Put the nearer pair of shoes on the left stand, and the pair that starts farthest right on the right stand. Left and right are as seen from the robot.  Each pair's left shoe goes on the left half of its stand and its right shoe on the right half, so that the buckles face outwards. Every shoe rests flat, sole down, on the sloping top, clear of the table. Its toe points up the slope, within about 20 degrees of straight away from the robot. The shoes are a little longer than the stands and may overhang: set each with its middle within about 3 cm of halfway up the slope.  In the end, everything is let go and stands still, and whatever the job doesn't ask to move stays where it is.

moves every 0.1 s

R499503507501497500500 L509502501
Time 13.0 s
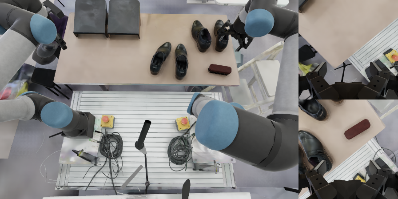C570 R593661378498600500575502434085 L389661378498600501575502434085

R499507514501494499500 L518504502501499500500
R497516534503486499500 L541509504501497499500
R495524552504478498500 L562515505502495499500
R494533570505471498500 L582520506502494498500
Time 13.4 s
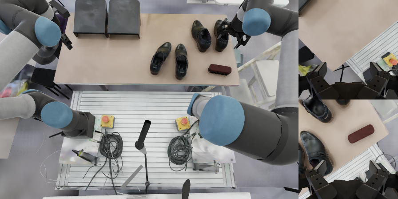C570 R593664385499600502581502442085 L398662379499600502576502435085

R493539582506465497500 L595523507502493498500
R492542589507462497500 L603525507502493498500
R491544593507461497500 L607526507503493498500
R491544593508461497500 L608527507503493498500
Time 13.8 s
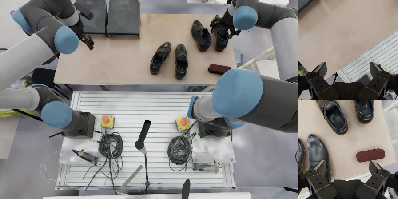C570 R591673405500600508595503469085 L421667382501600504580502440085

R491544592508461497500 L609527507503492498500
R491540582507465497500 L609527507503492498500
R492535573506469497500 L610526507503492497500
R493528556504476498500 L610526508503492497500
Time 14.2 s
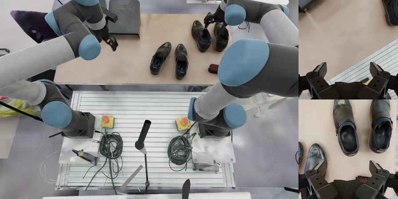C570 R589682426499599514600501498085 L447673384503600507584502445085

R495521542503482499500 L610526508503492497500
R496515528502488499500 L610526508503492497500
R497510518501492500500 L611526508503492498500
R498507510501495500500 L610526508503493498500
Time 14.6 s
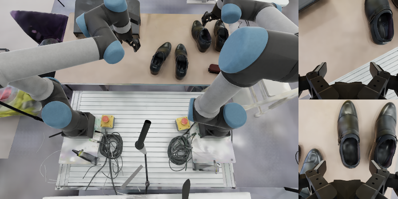C570 R588686434498599516600500510085 L474679387505599510587501451085

R498505506 L609526508503493498500
R499503503 L599524508503493498500
R499502501 L590522507503494498500
R499502500 L570518505502495498500
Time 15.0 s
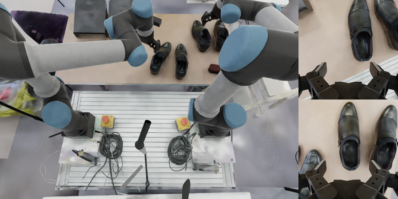C570 R588687435498599516599500512085 L498684389506599513590500456085

R499502500 L554514504502496499500
R499502500 L536510502
R499502500 L524507501
L514505501
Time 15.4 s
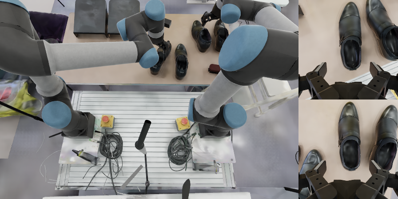C570 R588687435498599516599500512085 L508686390506599514591500459085

L508503500
L504503500
L502502500
L501502500
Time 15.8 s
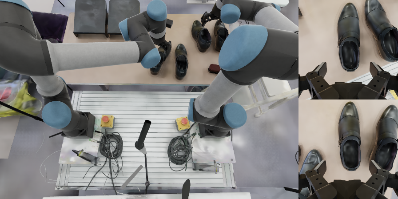C570 R588687435498599516599500512085 L510687390506599514591500459085

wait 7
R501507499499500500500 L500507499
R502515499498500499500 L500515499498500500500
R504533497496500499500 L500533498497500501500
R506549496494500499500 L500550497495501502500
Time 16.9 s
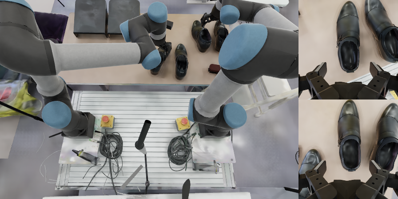C570 R588690435498599515599500512085 L510690390506599514591500459085

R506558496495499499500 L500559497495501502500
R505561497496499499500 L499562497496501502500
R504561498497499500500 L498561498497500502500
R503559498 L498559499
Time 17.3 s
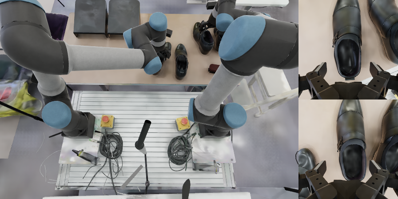C570 R589704434499599511599500513085 L511704390505599510591500458085

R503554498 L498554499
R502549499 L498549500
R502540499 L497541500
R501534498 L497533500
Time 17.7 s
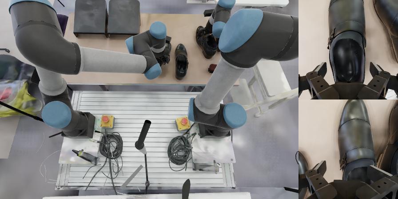C570 R590715434499599511599500513085 L511716389504599510591500458085

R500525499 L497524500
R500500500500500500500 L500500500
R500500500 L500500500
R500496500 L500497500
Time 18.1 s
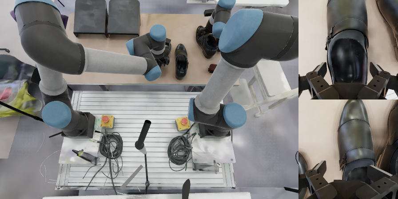C570 R590714435499599512599499513085 L511719390504599510591501458085

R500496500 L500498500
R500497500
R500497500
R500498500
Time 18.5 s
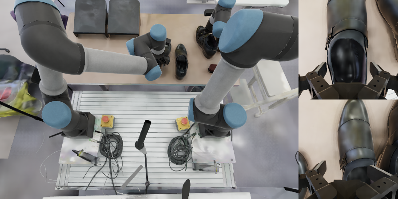C570 R590714435499599511599500513085 L511719389504599509591501458085

R500498500
R500491500 L499502500
R500484500 L498505500
R501464498 L497507500
R503446496 L497508500500500499500
R510437483500499500500 L497507500
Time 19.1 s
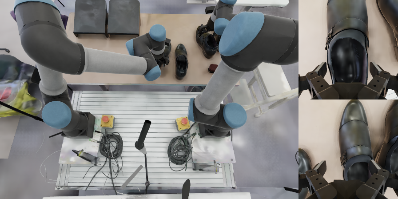C570 R590707434499599511599500513085 L511719389504599509591500458085

R516434470500498500500 L498506500
R521445462 L498505500
R522457458500497500500 L498505500
R519471463 L498504500500501500460
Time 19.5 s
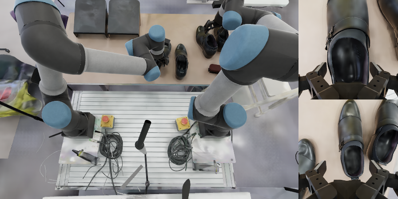C570 R594693426499599511599500515085 L510720389505599509591500458085

R516481469 L499502500500501500460
R511489478 L499501500500500500460
R508493485
R505496491 L500499500500500500460
